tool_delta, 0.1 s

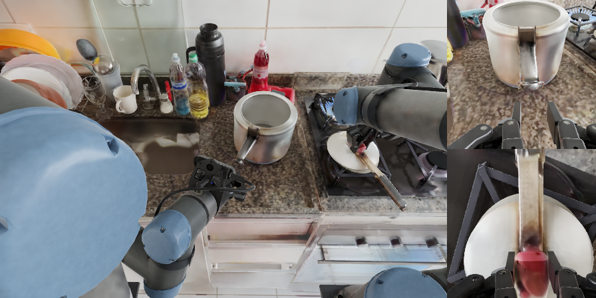R 400 650 544, 1 100 0, -94 1 -35, 34. L 13 601 417, 38 50 78, 90 0 -44, 28. Camera 761, -1 77 64, 100 1 0

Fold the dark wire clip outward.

R500500496500500500466 L509498502500496500501
